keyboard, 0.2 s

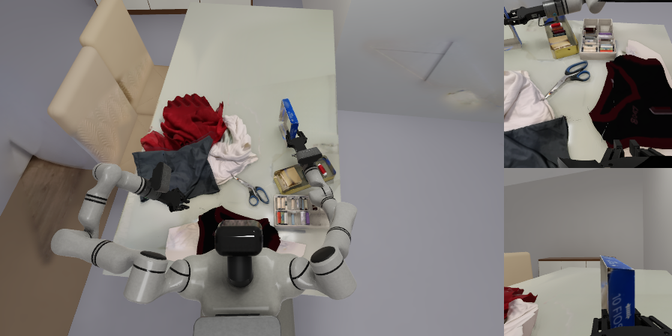R 178 1100 773, -29 7 96, 96 -1 29, 36. L -253 1059 416, 57 82 1, 1 0 -100, 16. Camera 1221, 0 88 47, 100 0 0

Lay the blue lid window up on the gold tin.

R> d2 r1 w1 x6
